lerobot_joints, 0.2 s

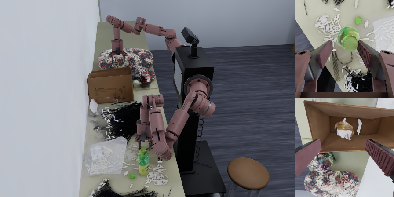R joints -11 35 51 -77 81 124 -62, 427 -435 325, 0 0 -100, 100 9 0, 81. L joints -121 -49 124 -143 -69 116 -157, 298 397 201, 0 0 -100, 94 -34 1, 51. Camera 401 1561 1343, -8 -82 -56, -99 10 0
{"right_j1.pos": -11.2, "right_j2.pos": 35.4, "right_j3.pos": 50.9, "right_j4.pos": -77.4, "right_j5.pos": 81.1, "right_j6.pos": 123.8, "right_j7.pos": -62.3, "right_grip.pos": 99, "left_j1.pos": -121.5, "left_j2.pos": -48.5, "left_j3.pos": 123.8, "left_j4.pos": -142.8, "left_j5.pos": -69.4, "left_j6.pos": 116.2, "left_j7.pos": -157.2, "left_grip.pos": 63}

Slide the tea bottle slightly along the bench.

{"right_j1.pos": -11.2, "right_j2.pos": 35.4, "right_j3.pos": 50.9, "right_j4.pos": -77.4, "right_j5.pos": 81.1, "right_j6.pos": 123.8, "right_j7.pos": -62.3, "right_grip.pos": 100, "left_j1.pos": -124.9, "left_j2.pos": -47.7, "left_j3.pos": 122.8, "left_j4.pos": -142.7, "left_j5.pos": -73.5, "left_j6.pos": 116.9, "left_j7.pos": -158.6, "left_grip.pos": 64}
